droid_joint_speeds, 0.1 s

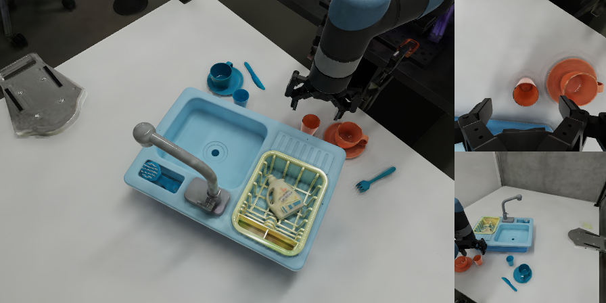R joints -195 -69 141 -162 -90 135, 394 34 94, 0 0 -100, -50 87 0, 85. Camera 795 203 685, -29 -34 -89, -74 67 -2

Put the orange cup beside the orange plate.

[0.00, -0.71, -0.13, 0.83, 0.00, 0.00, 0.00]
